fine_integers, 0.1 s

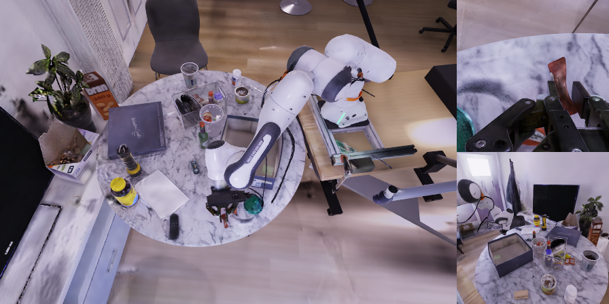R 607 444 44, -1 52 -86, 100 3 0, 23. Camera 639 800 1136, -7 -53 -85, -99 13 0
60722,44355,4439,-18792,-19466,-5264,2268

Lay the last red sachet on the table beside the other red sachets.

61625,45357,2437,-18869,-19375,-5362,28
